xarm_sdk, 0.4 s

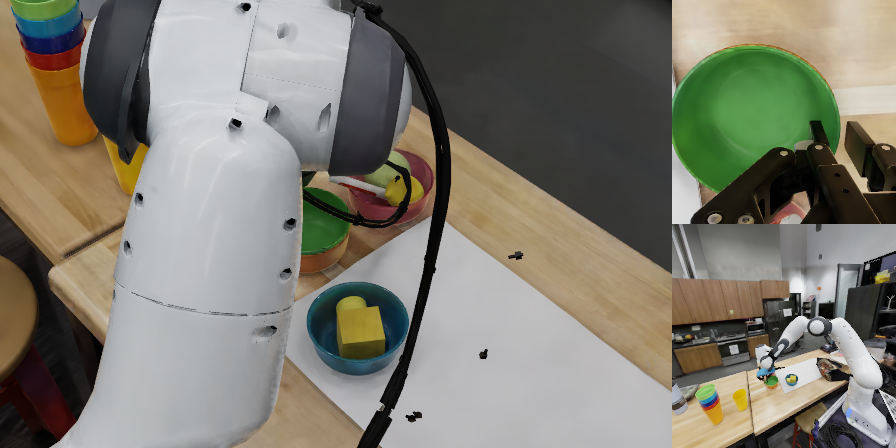R 545 361 65, 0 0 -100, 26 97 0, 23. Camera -161 -266 965, 56 42 -71, 60 -80 0
arm.set_servo_cartesian([544.6, 361.3, 64.7, 179.9, 0.0, 164.8])
arm.set_gripper_position(216)

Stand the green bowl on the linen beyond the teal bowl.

arm.set_servo_cartesian([547.5, 364.4, 65.2, 180.2, -0.1, 164.8])
arm.set_gripper_position(208)
